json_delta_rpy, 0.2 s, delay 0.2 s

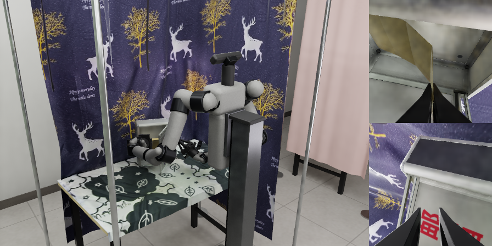R 379 -29 180, 87 24 42, 43 3 -90, 20. L 475 118 200, 56 -81 -18, 20 -8 98, 1. Camera -1025 1100 959, 72 -60 -34, -64 -77 0

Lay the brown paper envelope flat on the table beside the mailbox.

{"right": {"grip": 0.22}, "left": {"position": {"x": -20.0, "y": 19.8, "z": 2.4}, "rotation": {"roll": -0.4, "pitch": -0.5, "yaw": -2.9}, "grip": 0.00}}
